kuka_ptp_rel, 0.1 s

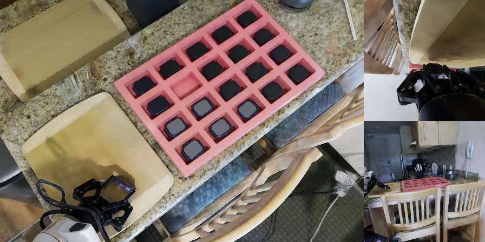R joints -1 -24 33 -160 -68 142 120, 433 109 52, 66 -45 -61, 56 83 -1, 61. Camera 308 -38 848, 35 0 -94, 0 -100 0

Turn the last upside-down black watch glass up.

PTP_REL {A1 -0.14, A2 0.22, A3 0.20, A4 0.08, A5 -0.22, A6 -0.09, A7 0.33}
GRIP(50.1)
